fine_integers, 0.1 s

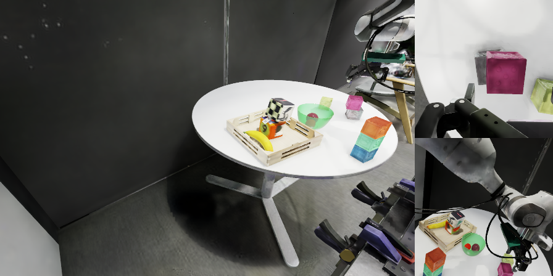R 526 -548 150, 0 0 -100, 88 48 0, 88. Camera 215 545 525, 67 -47 -57, -59 -81 -4
52649,-54773,15050,16068,26995,47,8780

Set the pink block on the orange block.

52439,-54779,13453,16109,26992,12,8800
